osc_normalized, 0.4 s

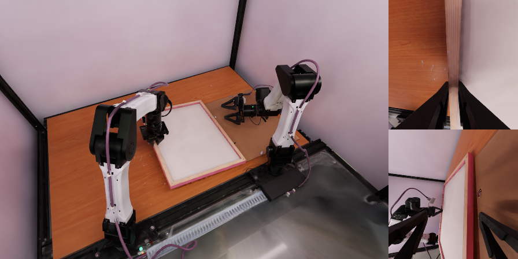R 329 -269 75, 58 78 -24, -2 -29 -96, 86. L 305 95 69, 3 12 -99, -3 -99 -12, 15. Camera -250 178 782, 59 -29 -76, -44 -90 0

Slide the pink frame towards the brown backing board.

[0.000, 0.000, 0.000, 0.000, 0.000, 0.000, -1.00, 0.005, -0.001, -0.136, -0.108, -0.017, 0.000, 1.00]
